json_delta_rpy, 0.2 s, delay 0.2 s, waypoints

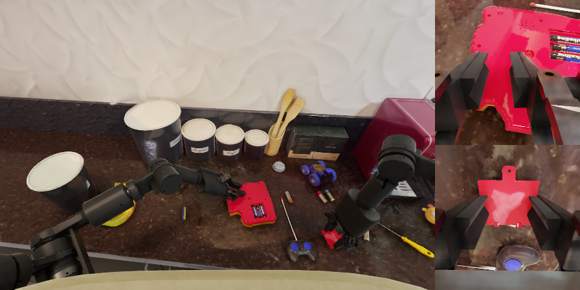R 400 -373 38, 0 0 -100, -99 -17 0, 41. L 574 -83 48, 24 -72 -65, -95 -31 0, 22. Base. Camera 115 1 710, 73 0 -68, 0 -100 0

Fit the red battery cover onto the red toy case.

{"right": {"position": {"x": -0.1, "y": 0.3, "z": 7.5}, "rotation": {"roll": -0.3, "pitch": 0.1, "yaw": -0.2}, "grip": 0.47}, "left": {"position": {"x": 0.0, "y": 0.2, "z": 0.0}, "rotation": {"roll": 0.6, "pitch": -0.1, "yaw": -0.2}, "grip": 0.27}, "base": {"forward": 0.0, "left": -0.1, "turn_left": 0.1}}
